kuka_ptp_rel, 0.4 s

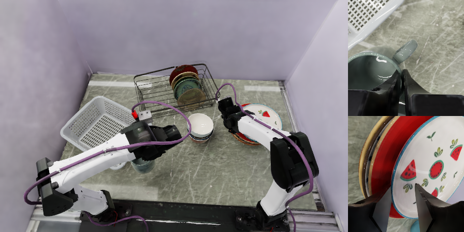R joints 22 103 67 -27 35 -14, 388 -261 78, 56 -39 -73, 26 -75 60, 37. L joints -59 80 81 -82 -34 -79, 186 127 207, 55 18 -82, 37 -93 4, 7. Camera -122 24 903, 55 3 -83, 5 -100 -1

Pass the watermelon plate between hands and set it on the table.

R: PTP_REL {A1 -0.27, A2 0.07, A3 0.25, A4 -0.33, A5 -0.24, A6 -0.15}
R: GRIP(37.5)
L: PTP_REL {A1 -2.40, A2 -0.64, A3 -17.35, A4 12.92, A5 0.02, A6 -3.57}
L: GRIP(0.0)
